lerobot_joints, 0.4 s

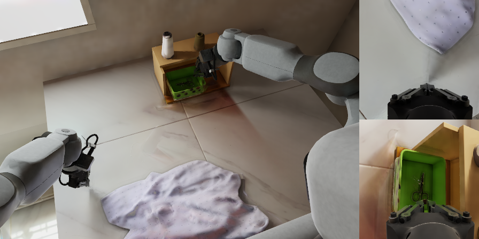R joints 38 67 -98 50 44 -9 -42, 780 -155 91, 45 20 -87, 88 4 47, 10. L joints 119 50 -48 -88 -20 -12 44, 476 366 17, 0 0 -100, -81 58 0, 1. Camera 39 174 961, 52 -18 -83, -33 -94 0
{"right_j1.pos": 38.3, "right_j2.pos": 66.7, "right_j3.pos": -98.2, "right_j4.pos": 49.8, "right_j5.pos": 43.6, "right_j6.pos": -9.3, "right_j7.pos": -41.7, "right_grip.pos": 11, "left_j1.pos": 118.9, "left_j2.pos": 50.0, "left_j3.pos": -48.3, "left_j4.pos": -88.4, "left_j5.pos": -19.7, "left_j6.pos": -11.7, "left_j7.pos": 44.4, "left_grip.pos": 1}

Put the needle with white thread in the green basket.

{"right_j1.pos": 32.2, "right_j2.pos": 71.7, "right_j3.pos": -97.7, "right_j4.pos": 40.2, "right_j5.pos": 44.0, "right_j6.pos": -6.3, "right_j7.pos": -41.4, "right_grip.pos": 6, "left_j1.pos": 117.0, "left_j2.pos": 49.7, "left_j3.pos": -50.4, "left_j4.pos": -88.2, "left_j5.pos": -20.5, "left_j6.pos": -12.2, "left_j7.pos": 47.9, "left_grip.pos": 0}
